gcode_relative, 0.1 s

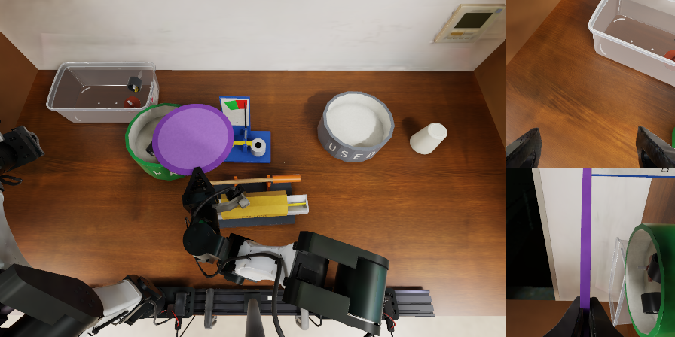R 277 131 203, 98 21 -1, -1 -2 -100, 5. L 321 518 259, 65 35 -68, 47 -88 -1, 62. Camera 43 1 785, 39 1 -92, 1 -100 0

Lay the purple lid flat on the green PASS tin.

T1 G91 G1 X1.2 Y13.3 Z-4.5 A0.0 B0.0 C0.0 S0.0
T2 G91 G1 X0.0 Y0.0 Z0.0 A0.0 B0.0 C0.0 S62.1
